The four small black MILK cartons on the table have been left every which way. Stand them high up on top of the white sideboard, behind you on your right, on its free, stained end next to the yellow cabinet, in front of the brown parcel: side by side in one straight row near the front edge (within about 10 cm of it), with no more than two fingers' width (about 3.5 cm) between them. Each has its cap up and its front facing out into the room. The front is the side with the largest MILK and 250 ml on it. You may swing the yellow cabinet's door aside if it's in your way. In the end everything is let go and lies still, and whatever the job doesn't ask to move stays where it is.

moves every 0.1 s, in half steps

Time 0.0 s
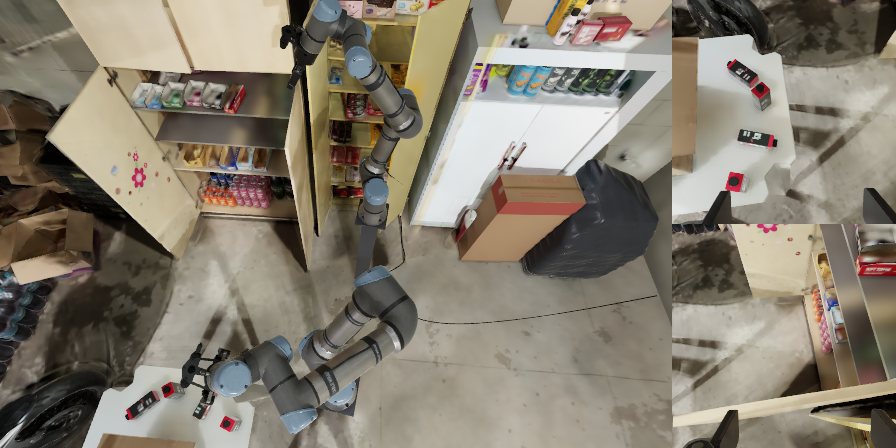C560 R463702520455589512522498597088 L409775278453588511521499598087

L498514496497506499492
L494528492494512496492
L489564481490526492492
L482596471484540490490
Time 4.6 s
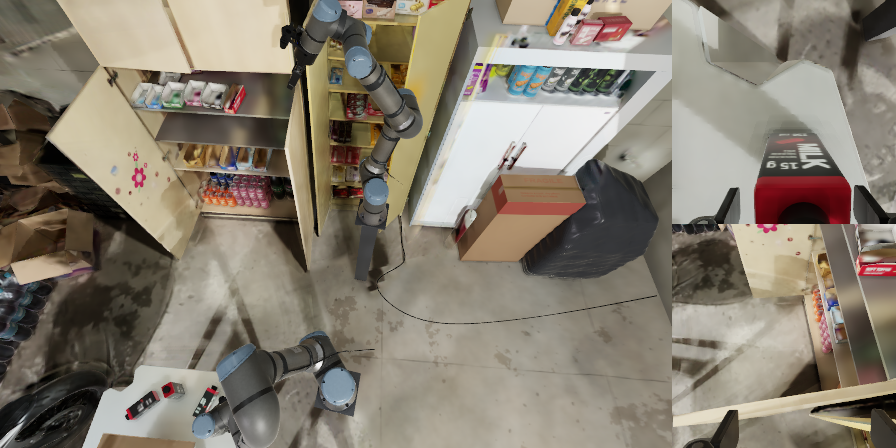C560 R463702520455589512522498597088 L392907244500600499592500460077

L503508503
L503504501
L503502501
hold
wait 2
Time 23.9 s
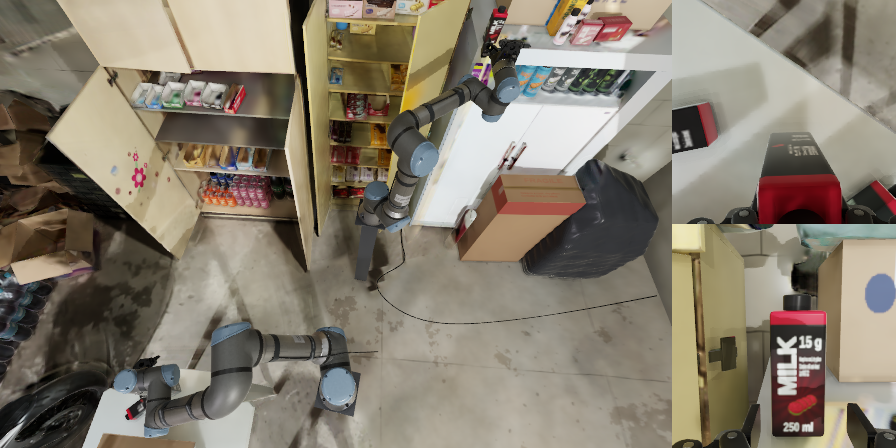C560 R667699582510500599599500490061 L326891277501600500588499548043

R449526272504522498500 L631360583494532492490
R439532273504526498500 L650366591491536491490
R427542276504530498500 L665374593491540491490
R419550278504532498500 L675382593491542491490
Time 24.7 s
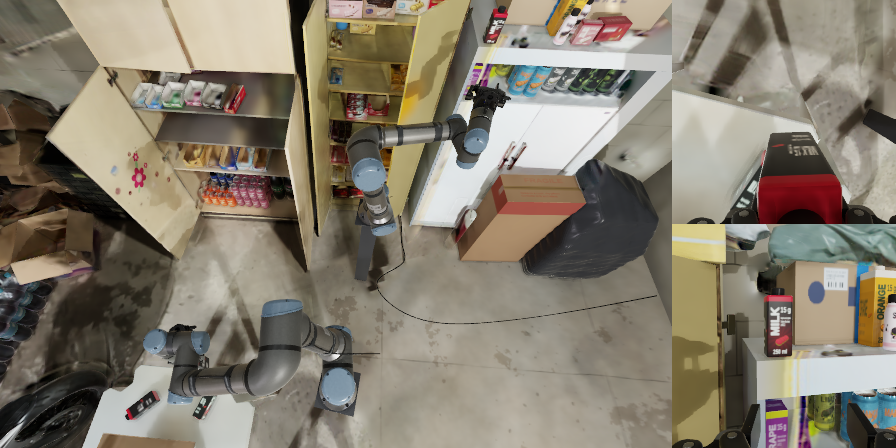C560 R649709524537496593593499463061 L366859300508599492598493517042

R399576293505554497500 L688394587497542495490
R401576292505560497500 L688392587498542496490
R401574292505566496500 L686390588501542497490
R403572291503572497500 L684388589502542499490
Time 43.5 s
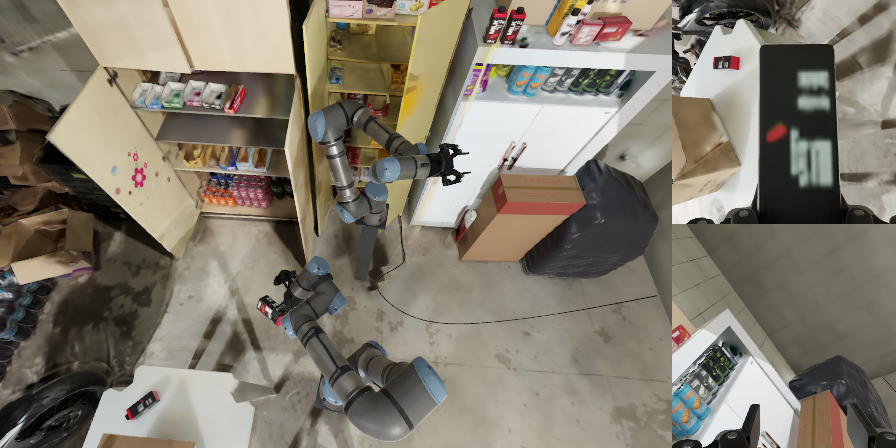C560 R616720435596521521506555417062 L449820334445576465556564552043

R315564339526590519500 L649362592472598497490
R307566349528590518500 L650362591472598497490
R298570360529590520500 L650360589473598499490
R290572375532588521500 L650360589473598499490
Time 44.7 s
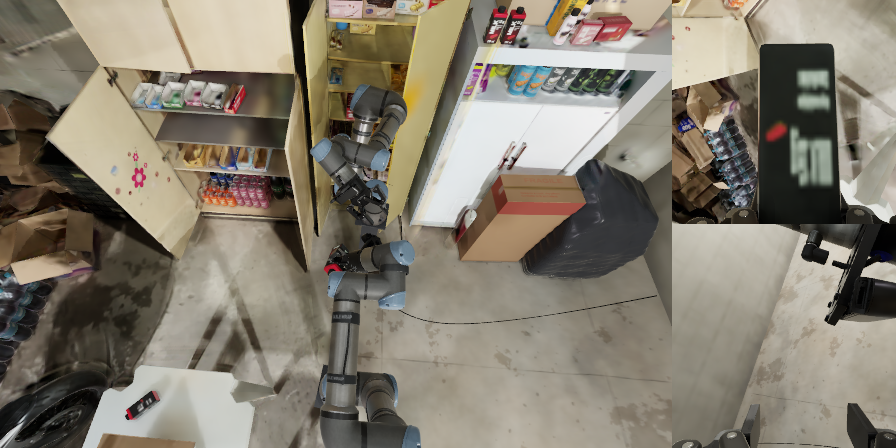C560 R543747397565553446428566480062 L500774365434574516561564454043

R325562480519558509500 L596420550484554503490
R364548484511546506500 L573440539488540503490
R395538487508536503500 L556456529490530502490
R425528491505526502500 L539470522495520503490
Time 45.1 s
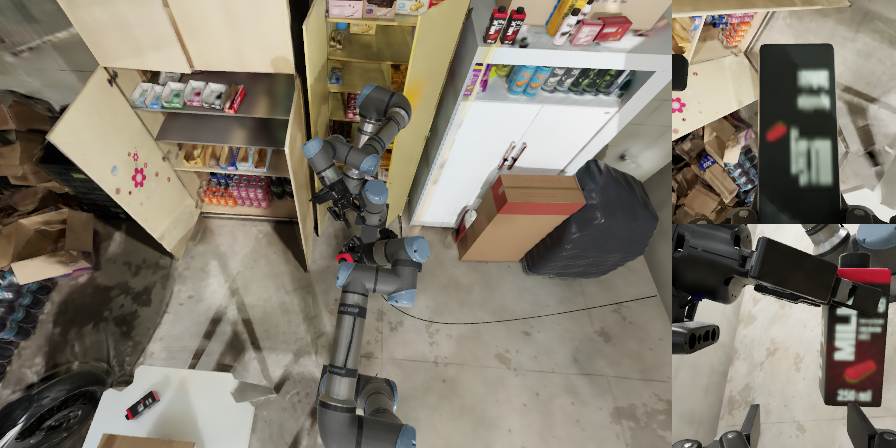C560 R522754395548560436424564503062 L512764371438574525548562437043

R446520494503518501500 L529478515495514503490
R467512495501512502500 L518486509496510502490
R481508498500506500500 L511492506498506501490
R488504499 L506494504
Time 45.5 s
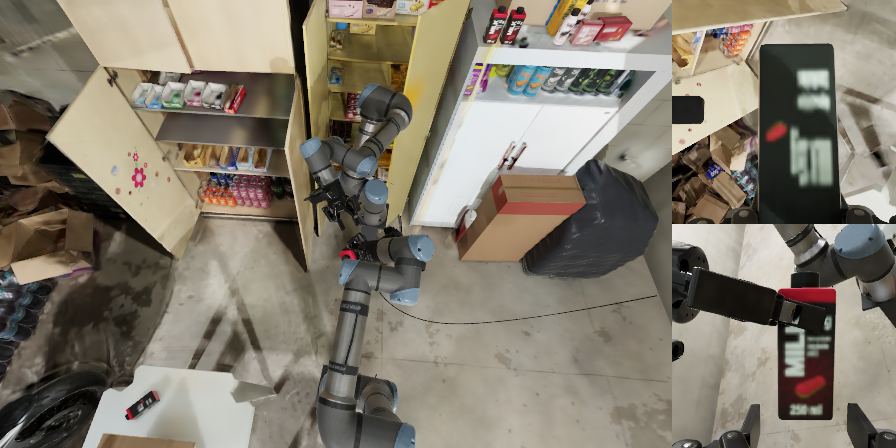C560 R517756394544561434424564508062 L514762373438574527544561434043

R494502501 L503498503
hold
hold
R502504495500500500519
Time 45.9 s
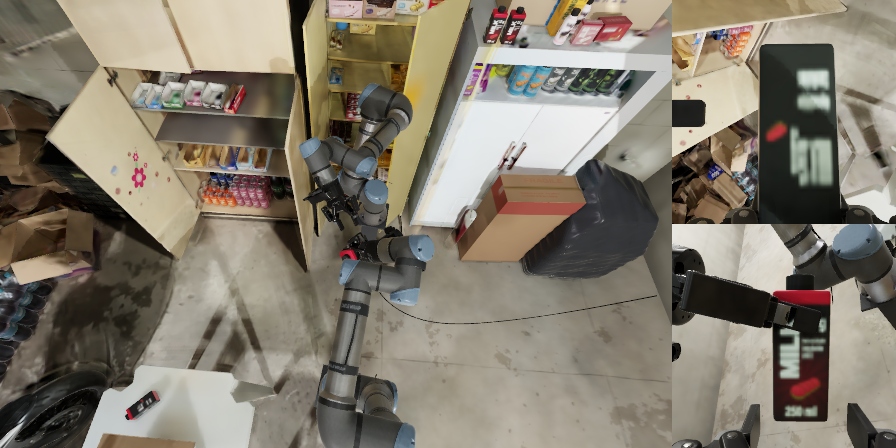C560 R517756394544561434424564508062 L514762373439574527544561434043

R504508489500500500519
R511520477500502500519
R517528466500502500519
R525540455502502499510
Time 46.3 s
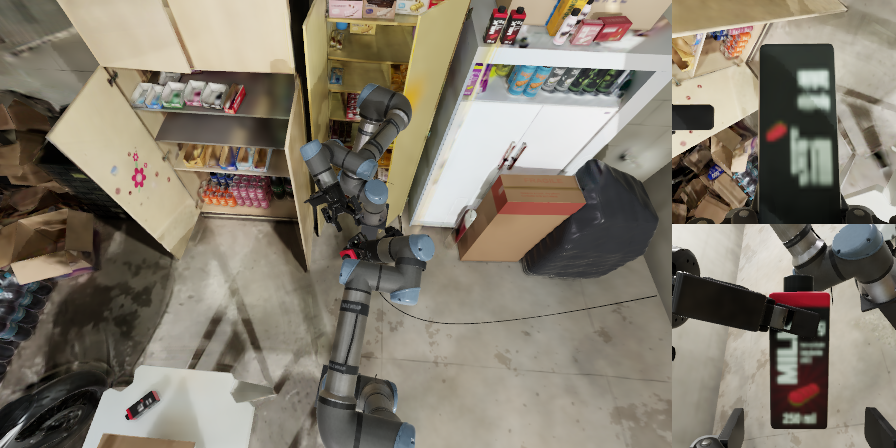C560 R518758392544561434424564509081 L515762373439574528544561434043

R532548445
R534550445
R535548446
R530542455
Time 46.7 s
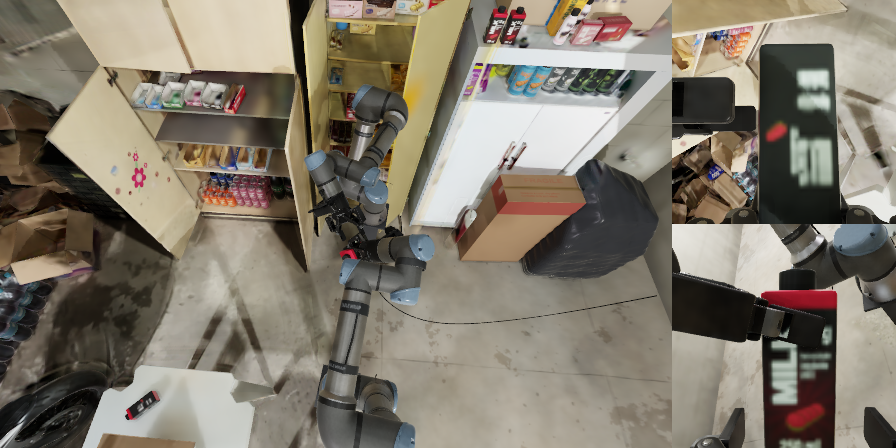C560 R521764386544561434424564509081 L515762373439574528544561434043

R524534462
R518526472
R515518480
R511512486
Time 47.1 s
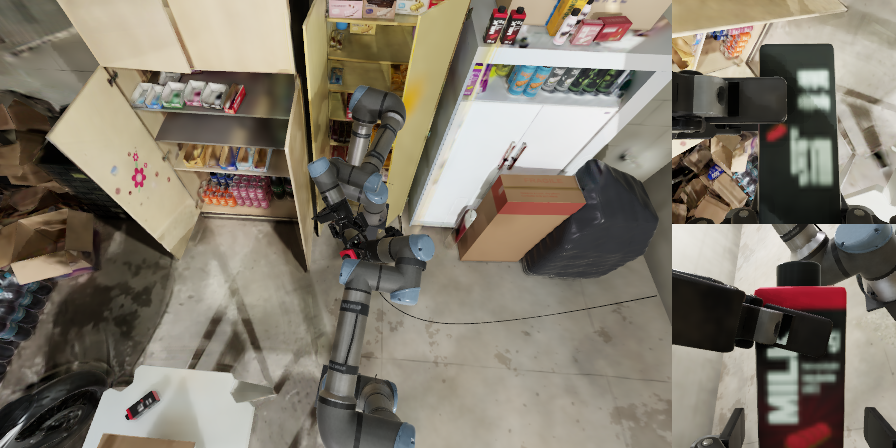C560 R524767382544561434424564509081 L515762373439574527544561434043

R508508490
R506506493
R503504497
R503502497
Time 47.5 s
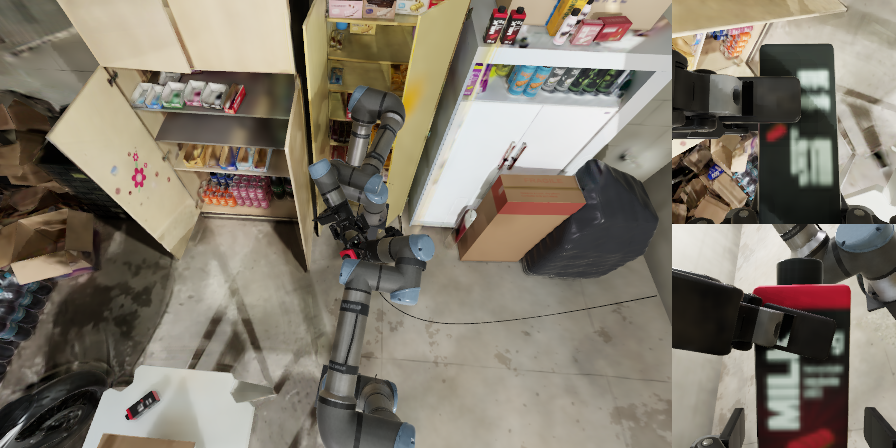C560 R524768381544561434424564509081 L515762373439574527544561434043

hold
hold
R502500499500500500460
R500500500500500500460
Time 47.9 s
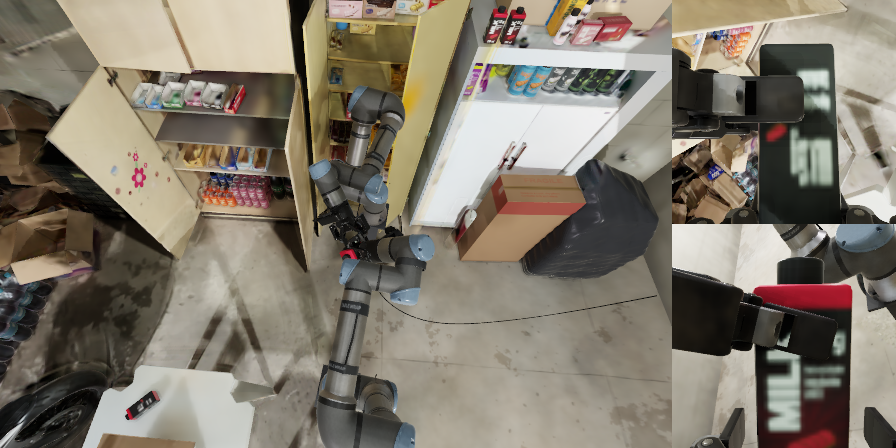C560 R525768381544561434424564509081 L515762373439574527544561434043

R500500500500500500460
hold
R500500500500500500460
R500500500500500500460
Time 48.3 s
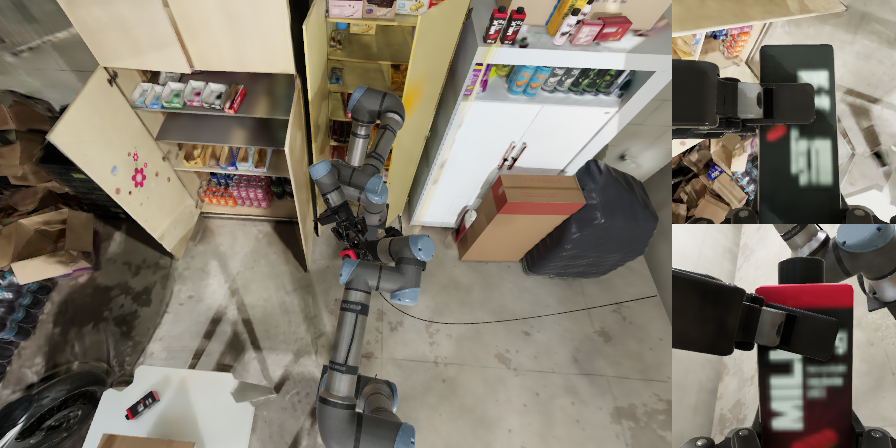C560 R525768381544561434424564509051 L515762373439574527544561434043

R500500500500500500460
R500500500500500500460
R500500500500500500460 L500498500500500500536
L500498500500500500536
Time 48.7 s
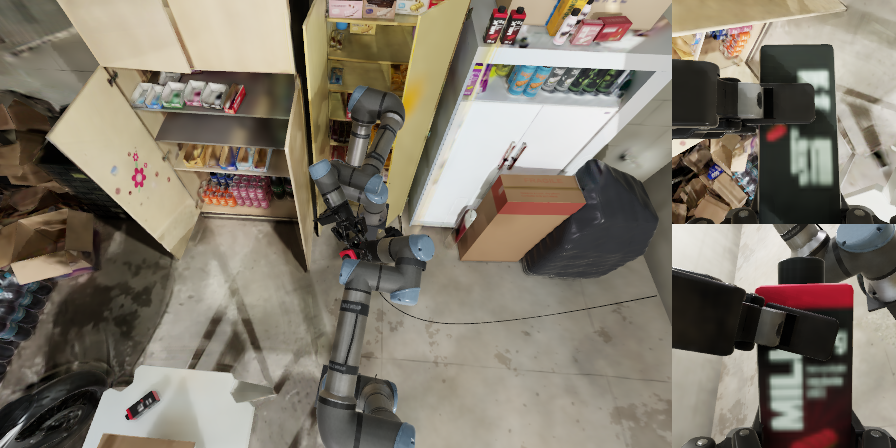C560 R525768381544561434424564509051 L514762373439574527544561434043

R513496509500496500490 L510486498500500500536
R525494517500492500490 L519476493500500500536
R555486534502484499490 L541450483500500500536
R581476551501476497490 L559432475500500500521
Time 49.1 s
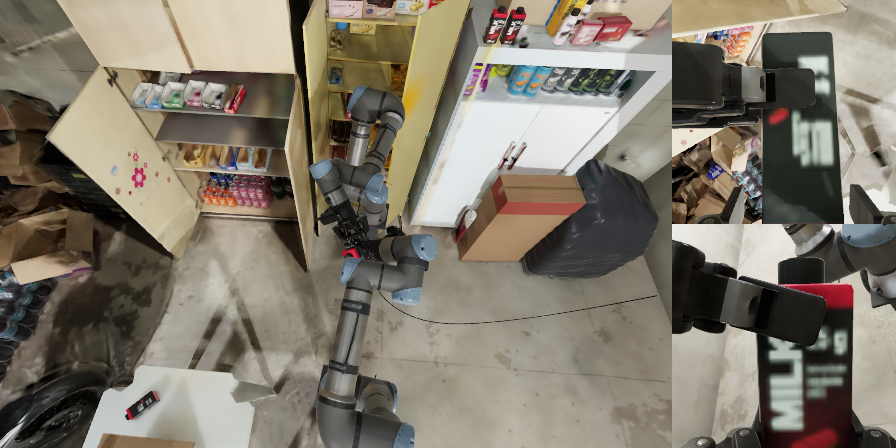C560 R528768382546561435424564507051 L517759372439574527544561434076

R616468570502464495490 L531440466500490496507
R643460586501454493490 L496454458501478493500
R665454595501446488490 L434496449503462488500
R679448600500440487490 L387530442504448485500
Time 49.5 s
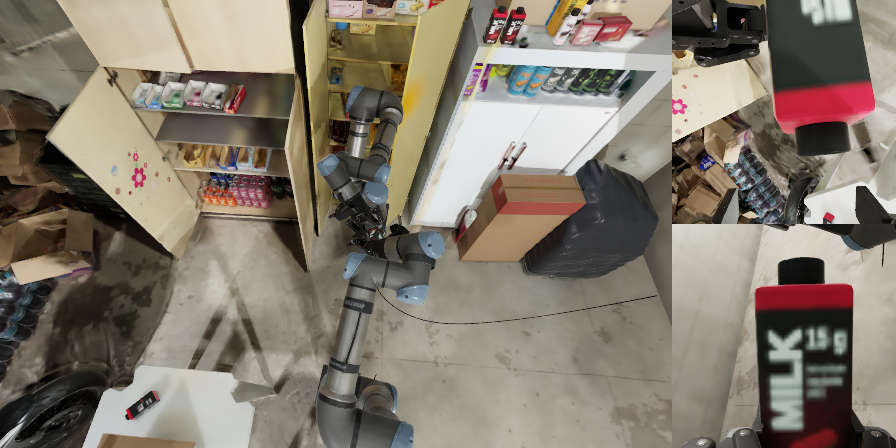C560 R544764391558560445426567495051 L517753367438575523550560438079

R685444604499434483490 L347564432508436483500
R689440604497432479490 L325592422509430481500
R688434607496428478490 L317610415511426482500
R688432607495426476490 L316624411514422483500
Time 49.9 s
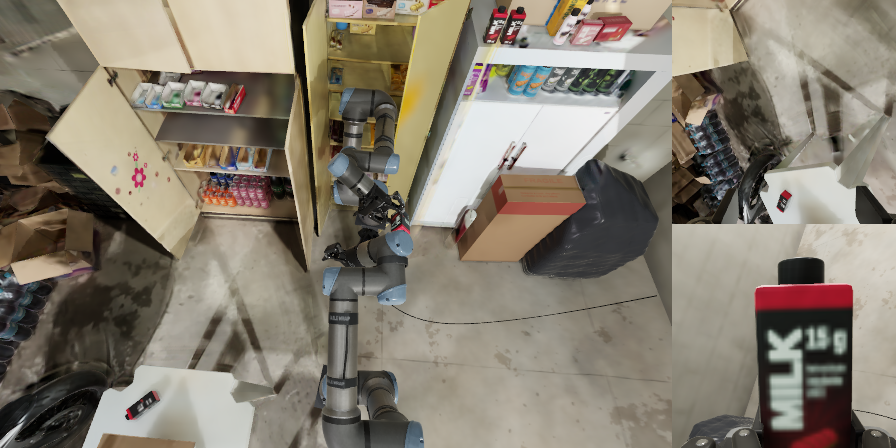C560 R566757404575555464435572475051 L496763359440579509570558457079

R687426607494424474490 L318634408515420484500
R684424611494422474490 L322640406516420486500
R681420614494420472490 L325644407516418488500
R677420616494418472490 L325646407516418492500
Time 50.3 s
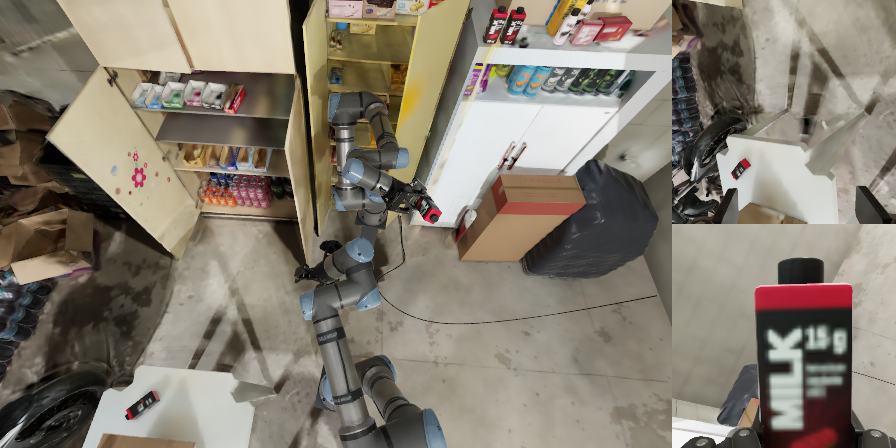C560 R589749416588545490455577455051 L474779348444583494583555487079

R672418623494416472490 L324646410515418495500
R669420627493416475490 L321646413515420500500
R663422634491414476490 L318642417512422503500
R660422640489416476490 L314640419509422505500
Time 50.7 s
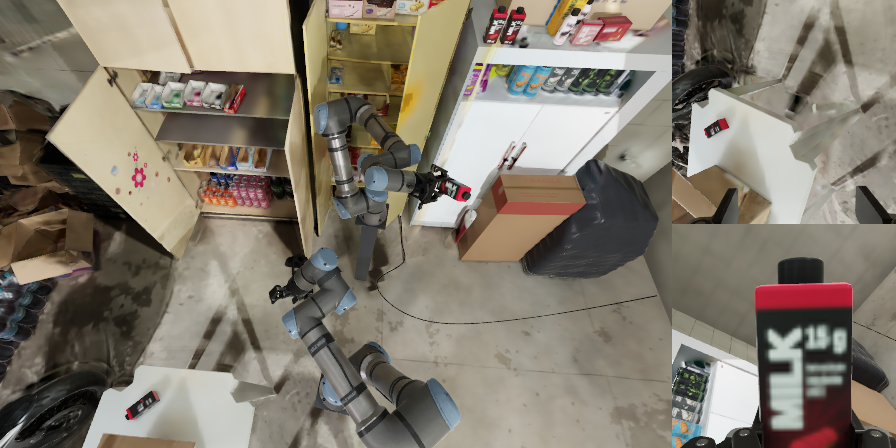C560 R610740431591536520482579442051 L453796338449584481582554519079

R652426648487416477490 L311638420508424507500
R647428655487416477490 L308634419506426508500
R641430662485418478490 L307632418505428511500
R635432667485420478490 L307632418505430511500
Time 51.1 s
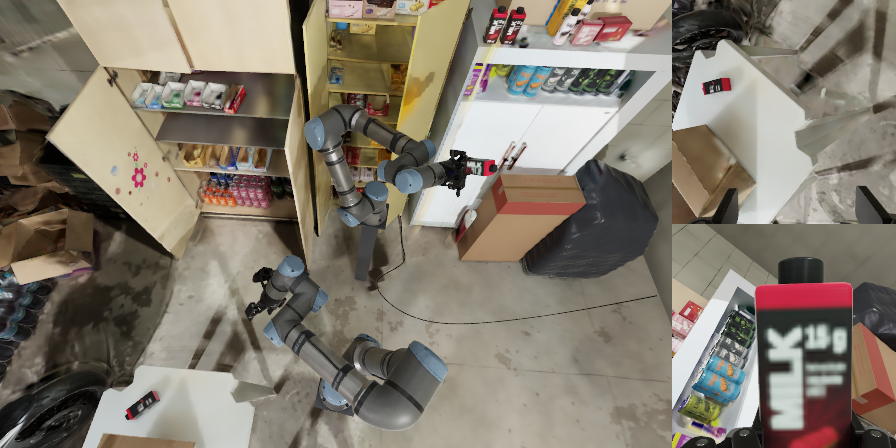C560 R626733446583531546507577436051 L432810330453583470572556542079

R628434672485424476490 L308632415506432513500
R623436674484426474490 L308632415509434514500
R618438679485430472490 L310634414511436515500
R613438681485432472490 L312636413513436518500
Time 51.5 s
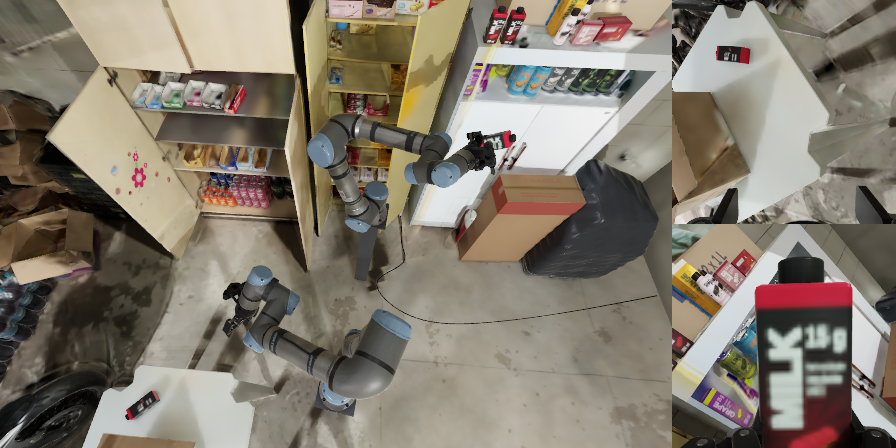C560 R644724469566527571537570439051 L406827319459582459551558563079

R610440685486436469490 L314636412516438519500
R606440686487440468490 L313636411519438522500
R603442688488444466490 L313636411522440523500
R599442690489446463490 L314638412524440524500
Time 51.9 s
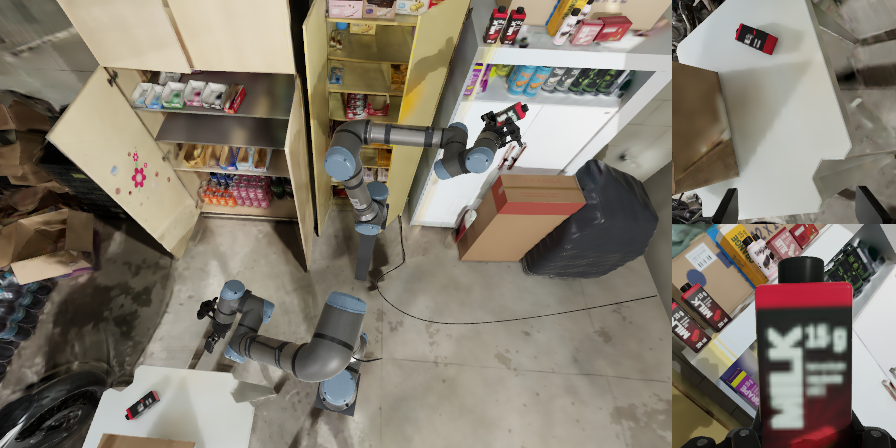C560 R657718491549524584561560448051 L383843309463581455528556578079

R600442692491450462490 L316638411525442526500
R598444693493452461490 L316640411526444528500
R598444693497456460490 L315640410528444531500
R598446693498458459490 L315640410529446533500
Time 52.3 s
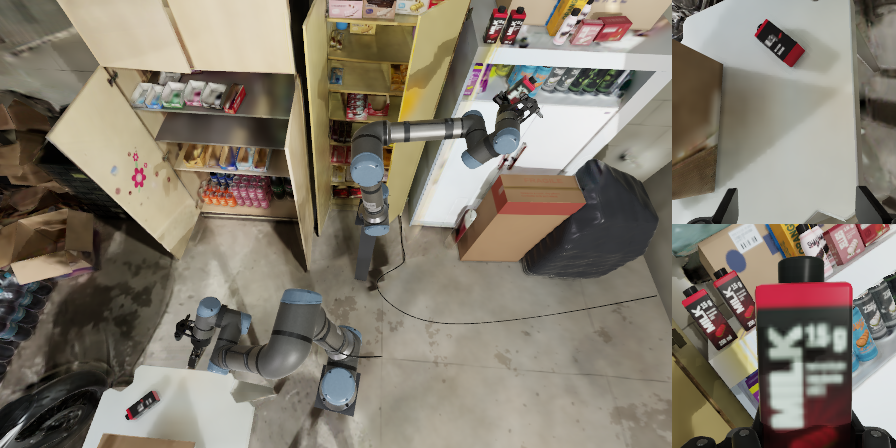C560 R668712511536521591577549459051 L364857300465582455505550587079

R597446691502462457490 L315640410527448534500
R597448691504464456490 L317640409528448536500
R599448690506468455490 L317640409526450537500
R599450690506470455490 L317640409527452538500
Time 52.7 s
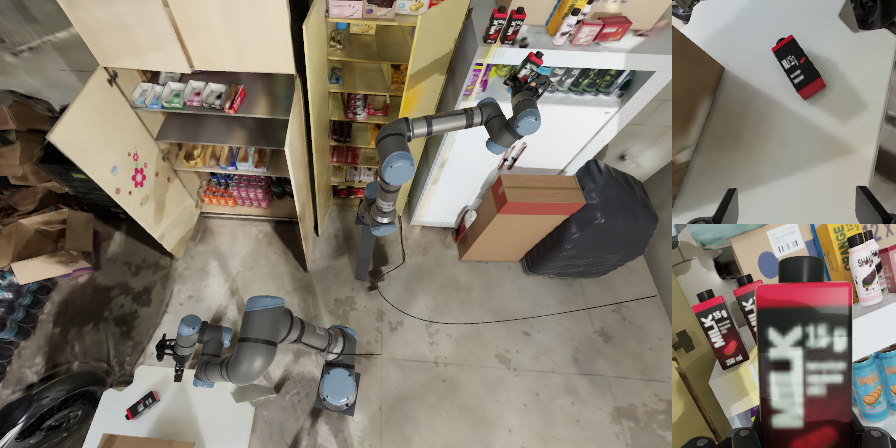C560 R680706534524515596590535472051 L341874289463582456479539590079

R598450688508474455490 L317642409526452541500
R598452686510476456490 L317642409527454543500
R589456673511480457490 L324636412527456543500
R581462661510482460490 L332632415526460541500
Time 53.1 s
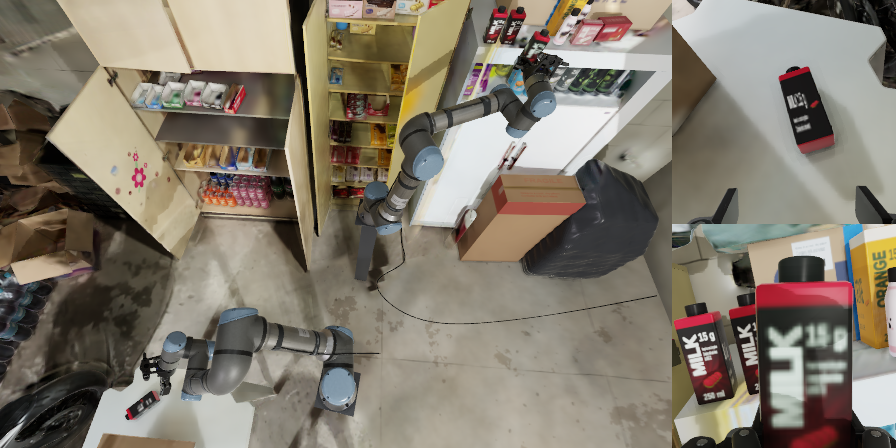C560 R692700556515508598597518483051 L319890278457579457456523586079

R566468633511486466490 L354616427522466538500
R554474612509488472490 L373602436520470533500
R539480583508492479490 L402580451514478526500
R529484562506494484490 L427562461512482521500
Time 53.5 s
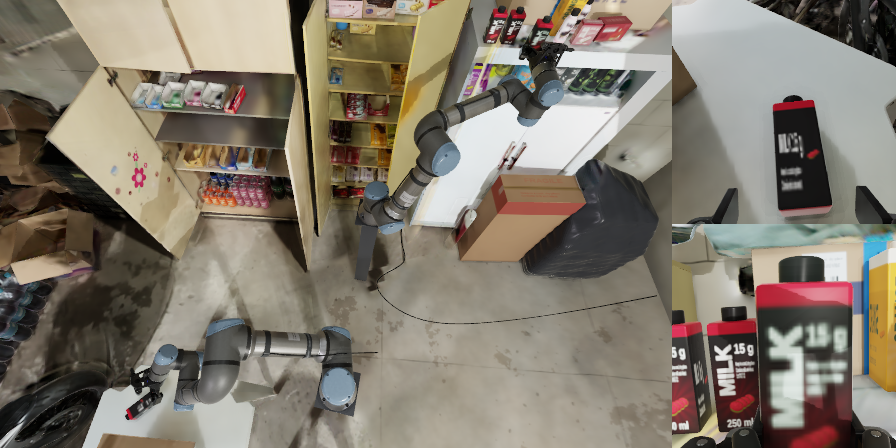C560 R701696573510502599599505490051 L300904269451576457440507580079

R519488542504496489490 L448544473509488514500
R513490529503498492490 L465532481507492510500
R508494518502498495490 L478522490505494506500
R505496511 L487514495
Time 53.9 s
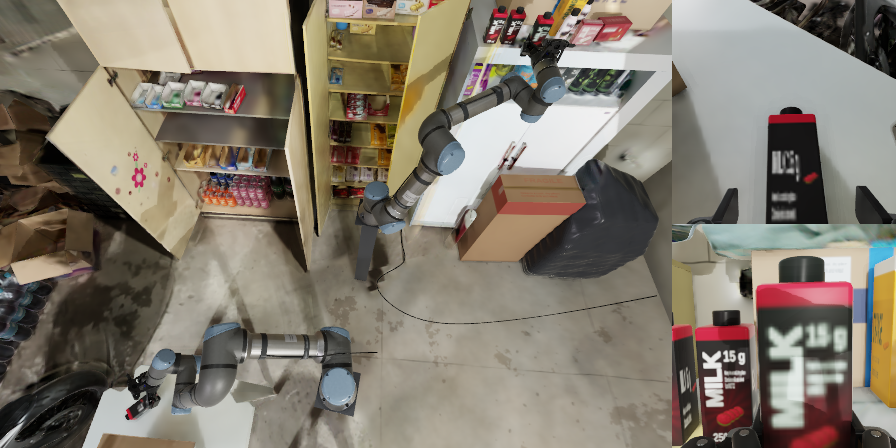C560 R703695577509500600600501491051 L295908266449575457437501577079

R503496505 L495510498
R499496503 L497508499
L500506500
L500506500
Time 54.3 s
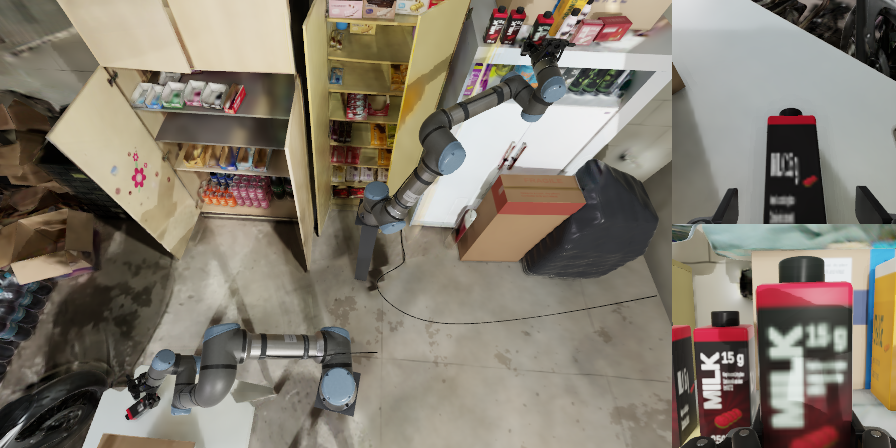C560 R703695578508500600600501492051 L294909266449574457436500577079

L500504500
hold
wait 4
R502502508 L497504497
R503504516 L492508493
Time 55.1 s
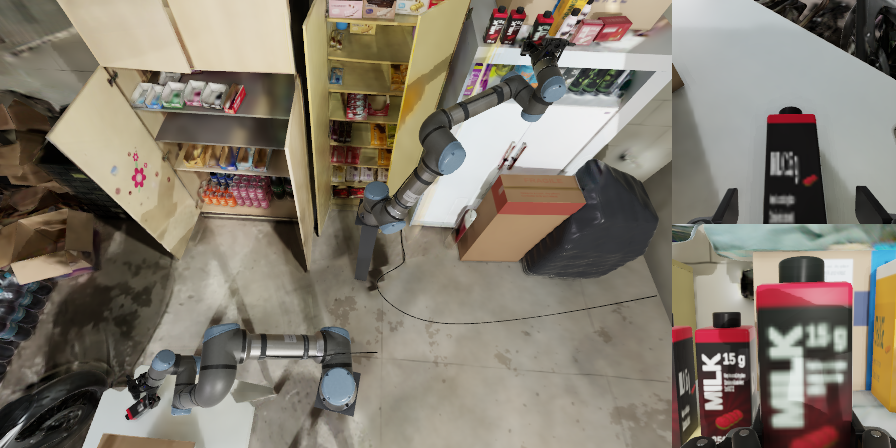C560 R703695578508500600600500492051 L294909266449575457436500577079

R504508538503500501490 L482520484
R509510558504500500490 L471532476
R510514579507500501490 L461546468
R512514596507500501490 L453558460
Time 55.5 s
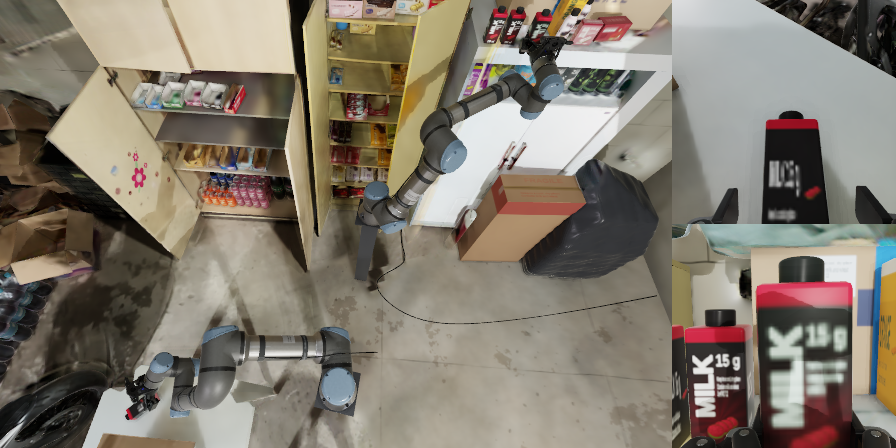C560 R703696584508498600600501492051 L291913263449575457436500577079

R511518601505500502490 L453562460
R511520599 L454564462
R508524580 L461554468
R506528561 L468546473
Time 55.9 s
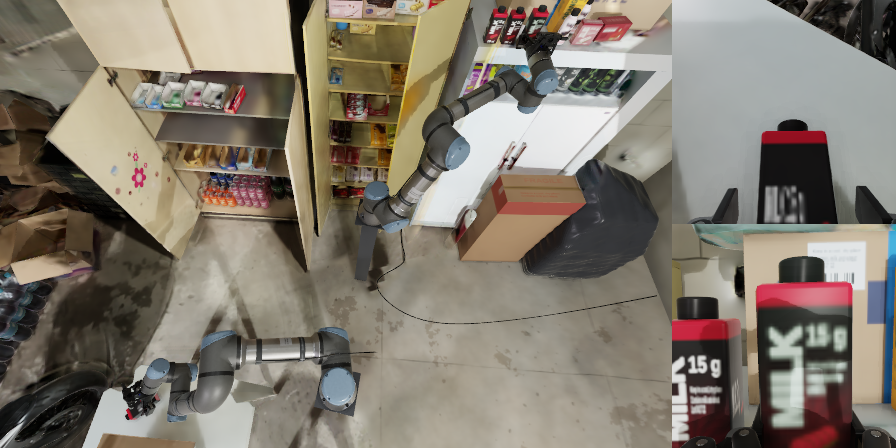C560 R705698595508497600600501492051 L285920259449575457436500577079

R503528540 L477534480
R503526525 L483526486
R502524514 L489518490
R503520507 L492512493
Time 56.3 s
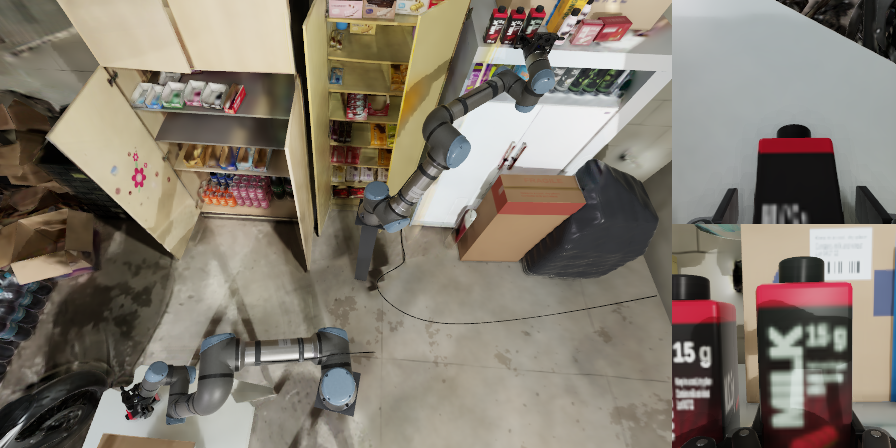C560 R705701599508497600600501492051 L283923257449575457436500577079

R502514504 L496508495
R503510503 L497504497
R503506501
R503504501
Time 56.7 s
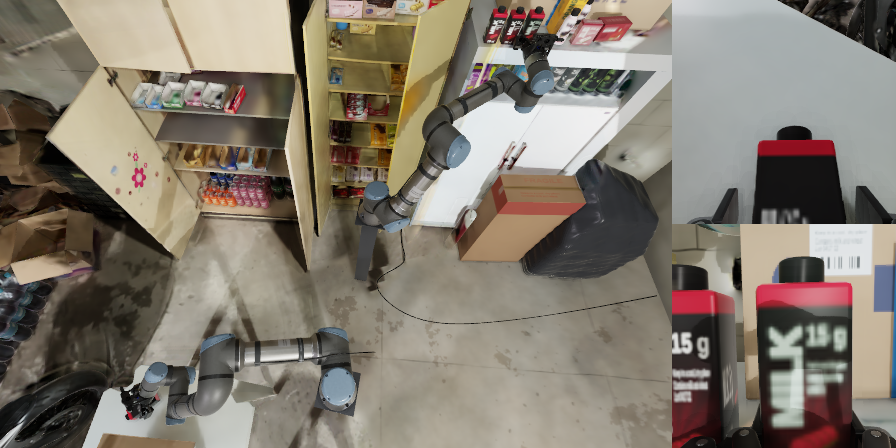C560 R705702599508497600600501492051 L283924256449575457436500577079

R503504501
R503504501
hold
hold
hold
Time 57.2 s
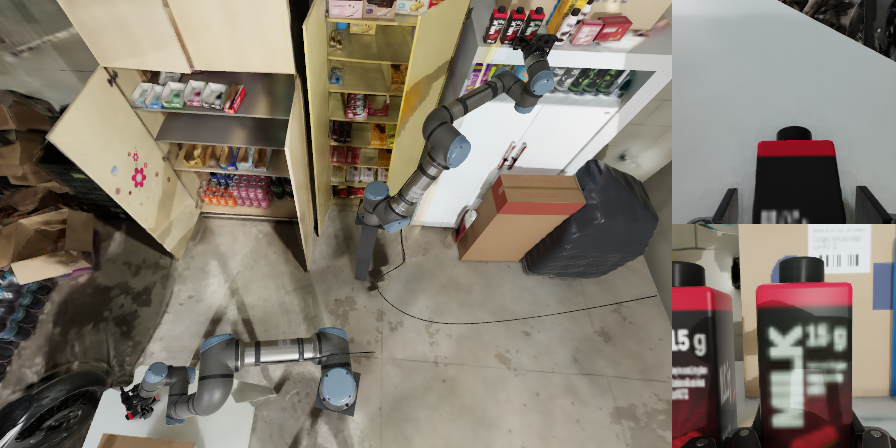C560 R705702599508497600600501492051 L282924256449575457436500577079

hold
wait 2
R498498501500500500514 L501500502500502500460
R498500501500500500511 L501500502500502500460
R498500501500500500511 L500498500500502500460
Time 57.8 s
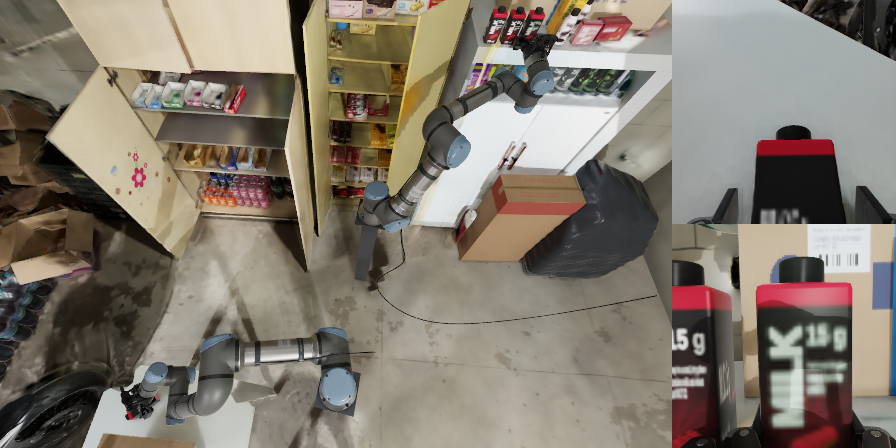C560 R705703599508497600600502492051 L283924256449575458436500577075

R498500501500500500511
R499498498502500499511 L500496500500500500460
L500496500500500500460
L500496500500500500460
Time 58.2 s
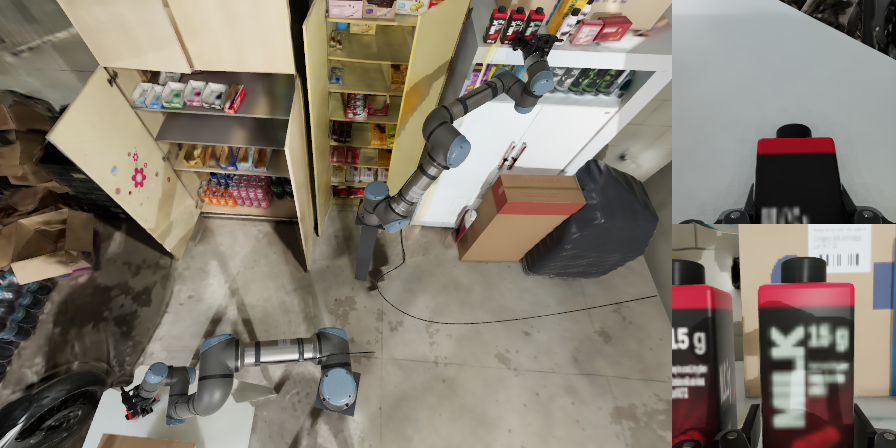C560 R705702599508496600600501492061 L283924256449575458437500577050

L499496498500500500460
L499496498500500500460
L499498498
hold
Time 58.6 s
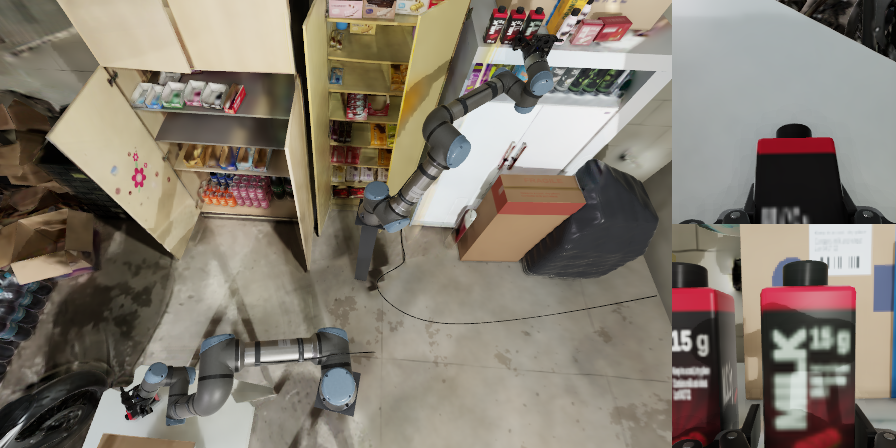C560 R705702599508496600600501492061 L283924256449575458437500577050

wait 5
R499500487 L502488508
R497500475 L503476516
R495500441 L508442536
R490498412 L512412554
R482496372500502500500 L533382581497500503490
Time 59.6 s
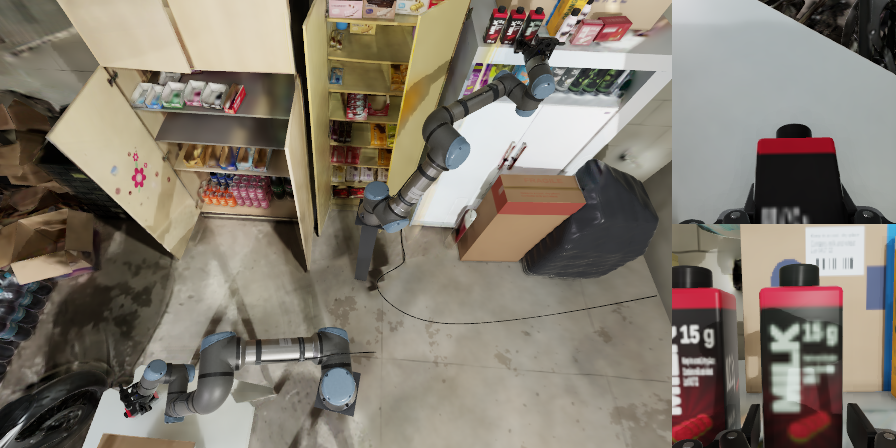C560 R705703593508496600600501492061 L283918260449575458437500578050

R476494339 L554360603494500505490
R457494317500508500500 L585352617491500509490
R442492304502510499500 L608348624490502511490
R422494303504514498500 L631352625489502514490
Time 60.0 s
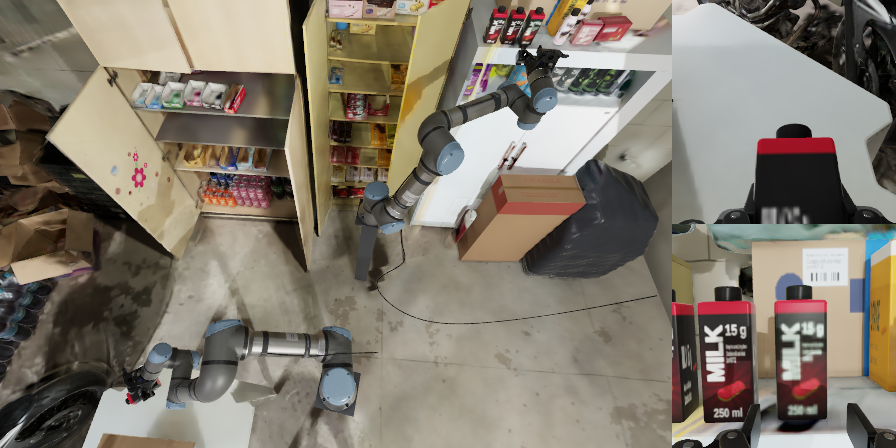C560 R701702573511496599599501489061 L292901273446572456437501578050

R405496304504516498500 L645354622488504517490
R392502310504520498500 L658358616489504518490
R383508314504522498500 L664360611490504520490
R374516318504524498500 L672362605491506519490
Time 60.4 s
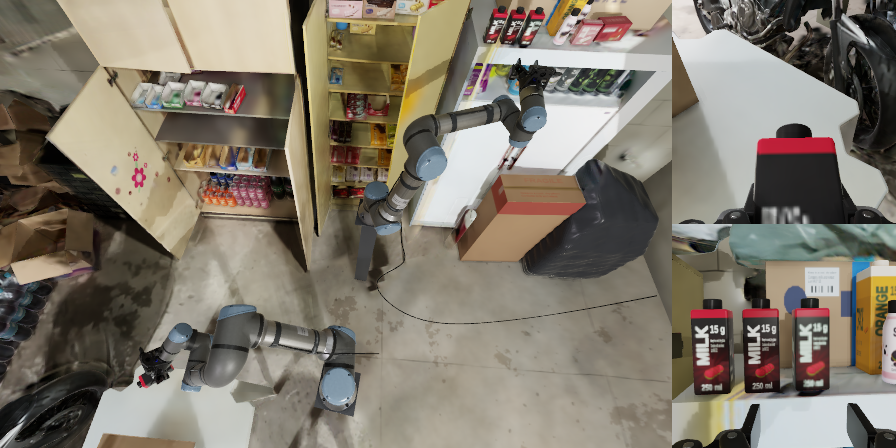C560 R689702549518494598598501482061 L310884287441566454438500579050

R369522323504524498500 L676364599492506521490
R365528324505526497500 L681366595493508523490
R363532328505528497500 L683366589496510524490
R362536330505532497500 L684366587497512526490
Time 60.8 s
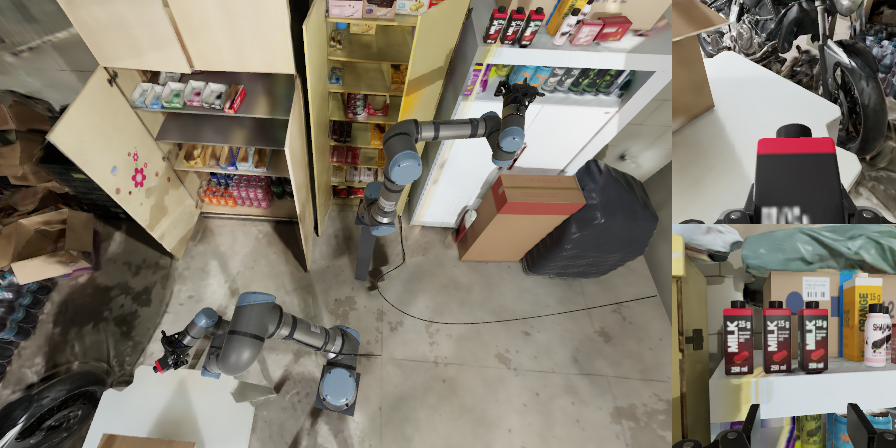C560 R674705528529492595596501471061 L331867299433558454441497581050

R361538333505536497500 L685366584499514527490
R361540333505540497500 L684364582500518529490
R361542333505544497500 L684362582503520530490
R363540332505548497500 L682360583505524531490
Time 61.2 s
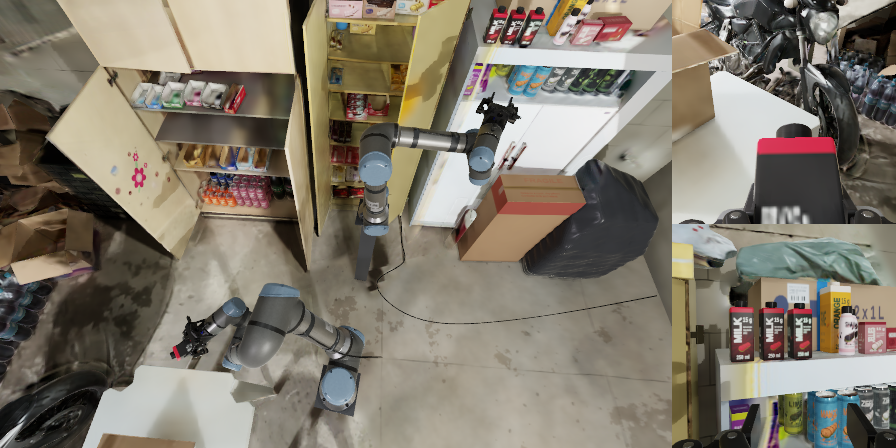C560 R658709507544490589590500456061 L352851309424550459448490585050

R363540332507552497500 L680360584506526532490
R364538330507558497500 L677358587507530534490
R365538329507562497500 L676356588509532533490
R365536329507570497500 L675356591510536535490
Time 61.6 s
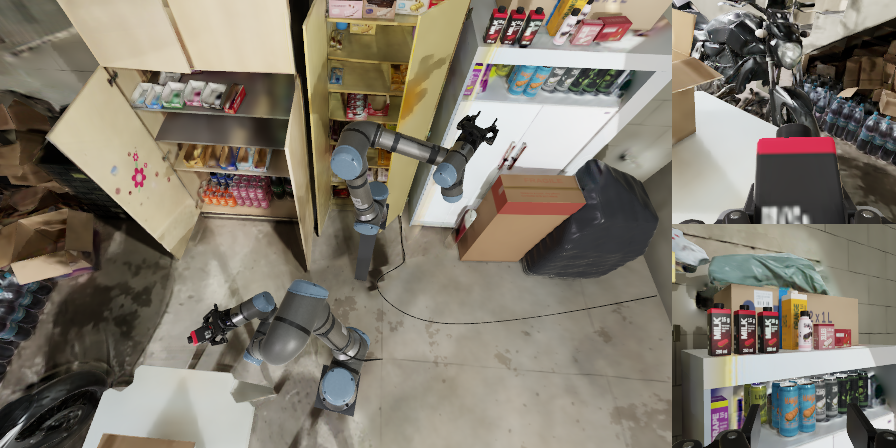C560 R642714486563487576577501436061 L374833320413540470460481590050

R365536329507574497500 L673356592510538535490
R363536332508580498500 L673356592512540534490
R361536333508584498500 L673356592512542534490
R356538337509588500500 L676356590512542534490
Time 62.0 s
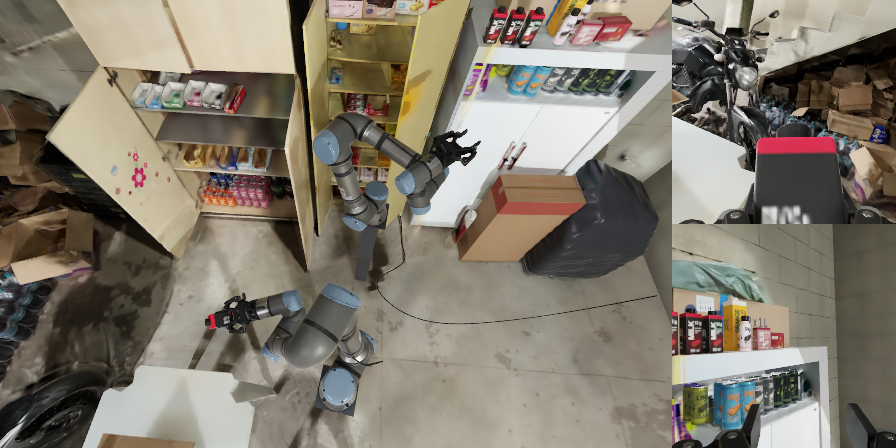C560 R626718464584484551552503415061 L394816331405527487479473594050

R353540339509590500500 L678358589512542536490
R348542344511592499500 L681358586514544535490
R343544348511594499500 L682360583516544534490
R337546353513596499500 L683360580515546533490
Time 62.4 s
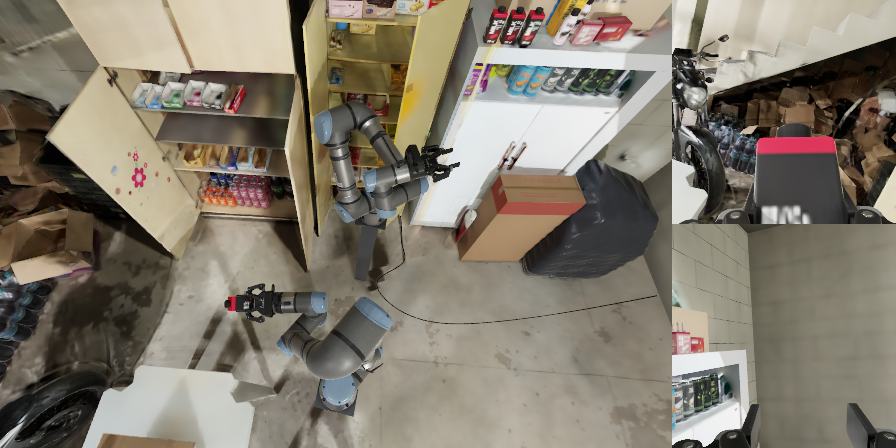C560 R608722445597483515516507402061 L415798342401513506501466594050

R331546360512596497500 L686360577517548532490
R326546367514596496500 L687362574517550532490
R319546372515594493500 L688362572517550532490
R314546379514592491500 L688360572518552529490
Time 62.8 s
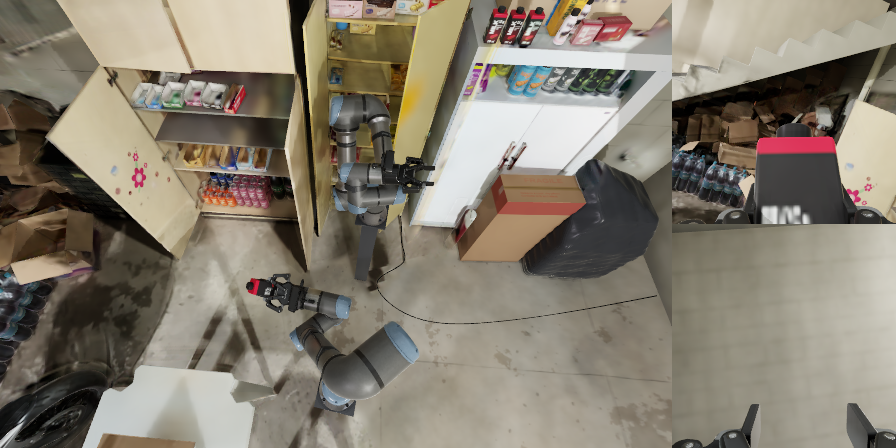C560 R588728428595481475477512404061 L438781352404499526525461589050

R309548384513588490500 L688360572518552529490
R306548392512584488500 L688358572520554528490
R303548395511582486500 L688358572519554526490
R301548403509576482500 L689358569519554526490
